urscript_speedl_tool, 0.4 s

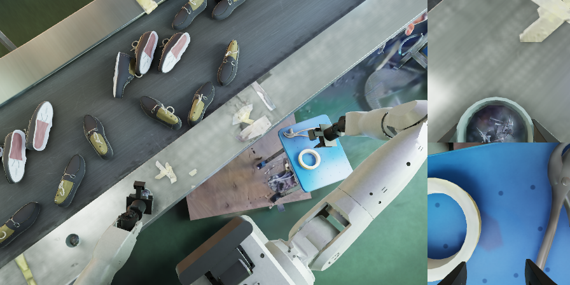R 463 1415 447, -39 92 -8, -14 2 99, 43. L -288 1376 199, 7 81 59, 99 0 -12, 50. Camera 1404, 0 95 30, 100 0 0

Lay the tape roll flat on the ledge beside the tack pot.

speedl(in_tool([-0.001, -0.043, -0.008, 0.01, 0.20, 0.01]), a=5) # right
rq_move(132) # right
speedl(in_tool([0.000, 0.000, 0.000, 0.00, 0.00, 0.00]), a=5) # left
rq_move(147) # left
